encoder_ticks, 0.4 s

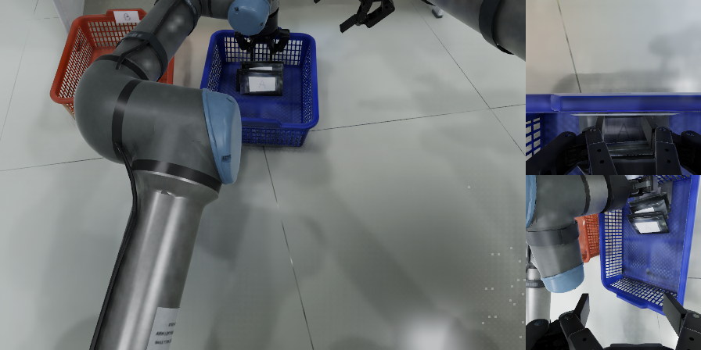R joints -82 -118 -75 -65 134 16, 702 -147 279, 4 70 -71, -4 -71 -71, 78. L joints -103 -159 -27 -72 93 -10, 889 -22 42, 22 -1 -98, -6 -100 -1, 44. Camera 0 -3 703, 60 -2 -80, -1 -100 2
1120,701,1191,1313,3573,2229,78,876,242,1744,1228,3101,1937,44

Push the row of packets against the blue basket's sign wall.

1120,701,1191,1313,3573,2229,78,876,238,1744,1231,3101,1936,44
